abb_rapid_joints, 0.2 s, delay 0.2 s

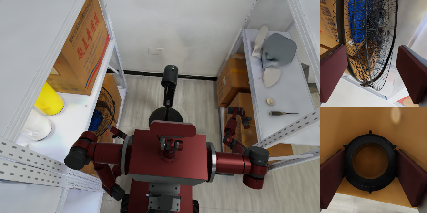R joints 130 -81 -61 -35 138 -60 -112, 498 -695 607, 7 -50 -87, -99 -15 1, 50. L joints -58 -105 126 -112 -80 -86 -9, 297 430 746, 48 82 -33, -2 38 92, 52. Camera -175 37 2082, 46 2 -89, 8 -100 2
T_ROB_R: MoveAbsJ [129.5,-81.3,-60.9,-35.0,138.3,-60.1,-111.9], vmax, fine, tool0;
T_ROB_R: g_MoveTo 50.0;
T_ROB_L: MoveAbsJ [-58.3,-105.2,126.2,-111.5,-79.9,-86.4,-9.2], vmax, fine, tool0;
T_ROB_L: g_MoveTo 52.0;

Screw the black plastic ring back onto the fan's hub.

T_ROB_R: MoveAbsJ [129.4,-81.5,-60.9,-35.7,138.4,-60.5,-112.3], vmax, fine, tool0;
T_ROB_R: g_MoveTo 8.8;
T_ROB_L: MoveAbsJ [-58.4,-105.0,126.0,-111.3,-80.1,-86.2,-9.4], vmax, fine, tool0;
T_ROB_L: g_MoveTo 52.3;
